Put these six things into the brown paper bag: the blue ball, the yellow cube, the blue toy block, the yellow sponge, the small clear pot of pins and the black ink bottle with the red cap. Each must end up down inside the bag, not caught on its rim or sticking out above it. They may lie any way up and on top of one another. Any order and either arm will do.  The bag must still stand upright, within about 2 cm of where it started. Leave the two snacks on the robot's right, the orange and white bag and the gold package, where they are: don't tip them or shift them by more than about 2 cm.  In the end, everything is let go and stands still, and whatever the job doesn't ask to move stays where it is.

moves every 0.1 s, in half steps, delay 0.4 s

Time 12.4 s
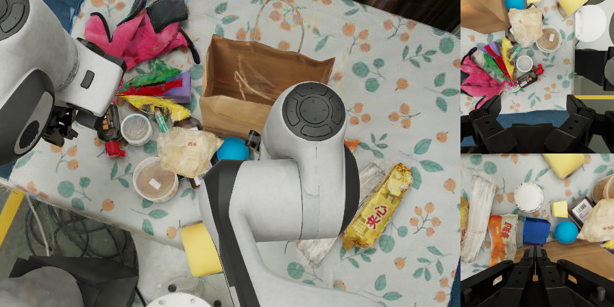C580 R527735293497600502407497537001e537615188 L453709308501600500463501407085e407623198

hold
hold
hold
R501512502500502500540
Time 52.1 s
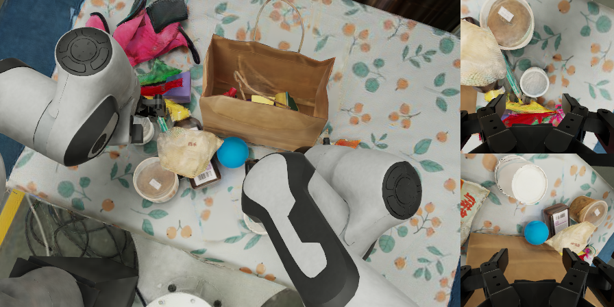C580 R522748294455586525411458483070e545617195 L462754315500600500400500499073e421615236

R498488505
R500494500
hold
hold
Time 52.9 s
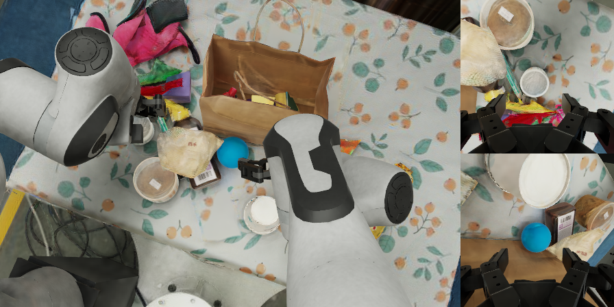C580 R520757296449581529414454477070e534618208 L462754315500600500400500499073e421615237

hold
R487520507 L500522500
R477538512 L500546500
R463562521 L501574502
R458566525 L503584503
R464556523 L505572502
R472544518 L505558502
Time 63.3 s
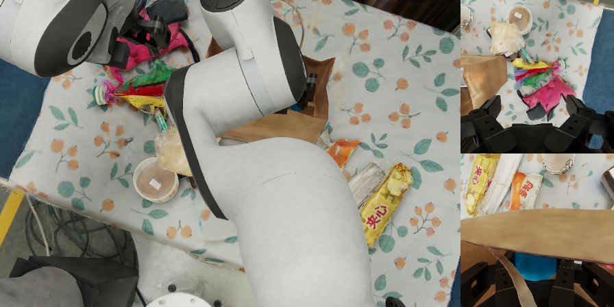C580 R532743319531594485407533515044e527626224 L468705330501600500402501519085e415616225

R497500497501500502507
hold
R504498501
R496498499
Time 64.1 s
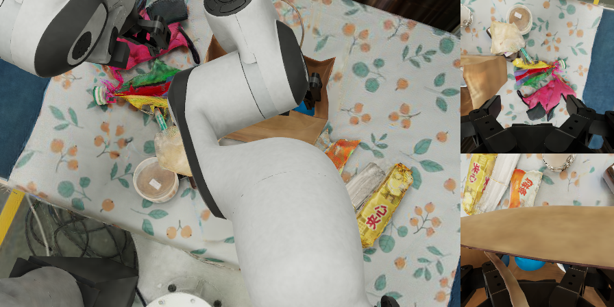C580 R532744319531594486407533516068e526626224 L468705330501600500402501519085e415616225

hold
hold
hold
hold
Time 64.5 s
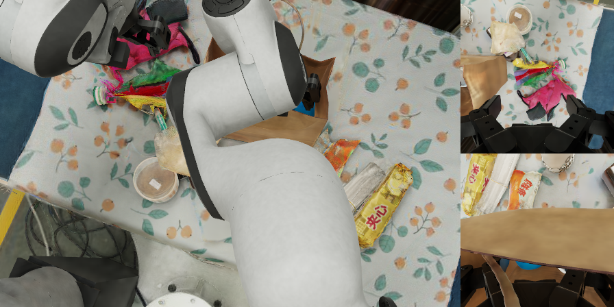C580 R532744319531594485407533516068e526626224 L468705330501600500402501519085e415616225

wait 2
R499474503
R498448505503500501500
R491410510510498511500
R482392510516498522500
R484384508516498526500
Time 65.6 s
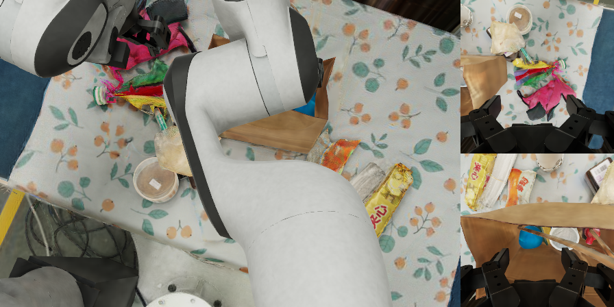C580 R529722322518598496403519518068e531621214 L468705330501600500402501519085e415616225

R481410530500500513505
R488440521499500509500
R491460516500498506500
R496486506
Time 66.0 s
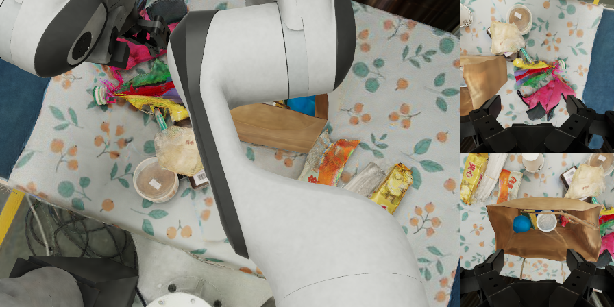C580 R524698327504600500402504519085e534619208 L468705330501600500402501519085e415616225

R498496501
R501502497
hold
hold
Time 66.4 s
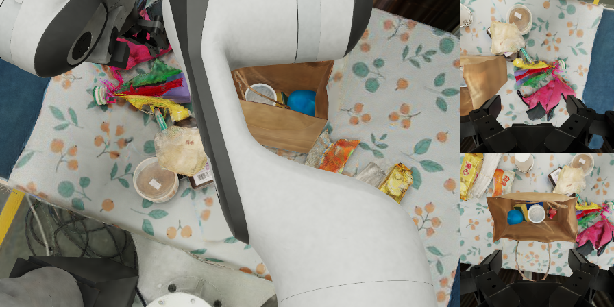C580 R522688330499600501402499518085e533619210 L468705330501600500402501519085e415616225

hold
hold
hold
hold
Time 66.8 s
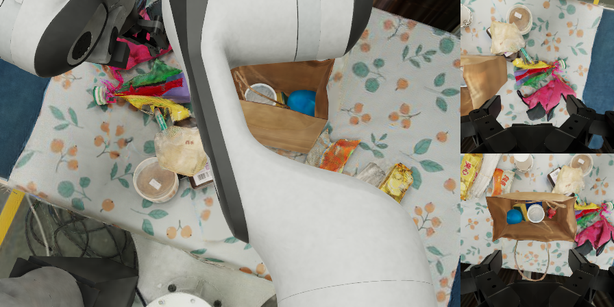C580 R522689330499600500402499518085e533619210 L468705330501600500402501519085e415616225

hold
hold
hold
hold
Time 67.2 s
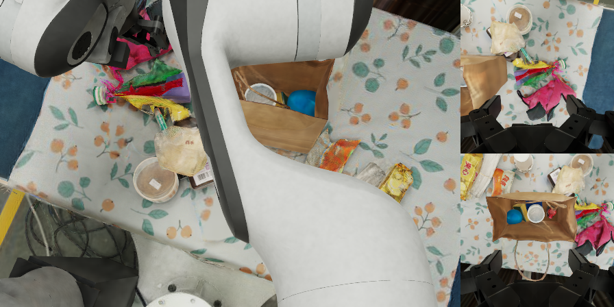C580 R522689330499600500402499518085e533619210 L468705330501600500402501519085e415616225

hold
hold
hold
hold
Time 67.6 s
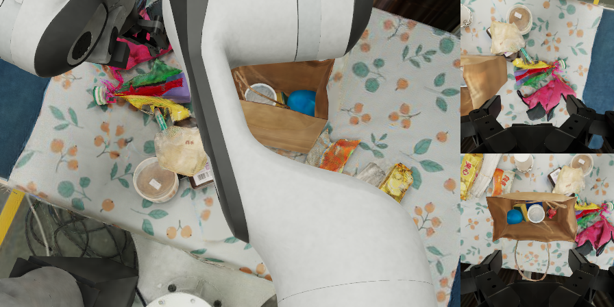C580 R523689330500600500402499518085e533619210 L468705330501600500402501519085e415616225

done
